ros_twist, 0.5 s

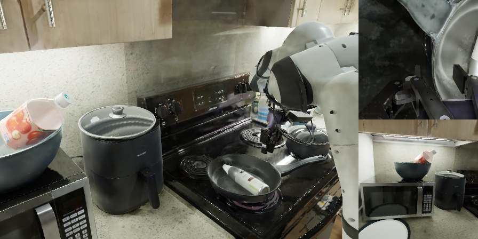R 331 -503 112, 7 25 -97, 28 93 26, 46. Camera 138 440 619, 50 -78 -39, -84 -54 0

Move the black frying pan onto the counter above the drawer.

twist: {linear: {x: 0.021, y: 0.015, z: -0.071}, angular: {x: 0.00, y: 0.00, z: 0.00}}
gripper: {position: 0.046}
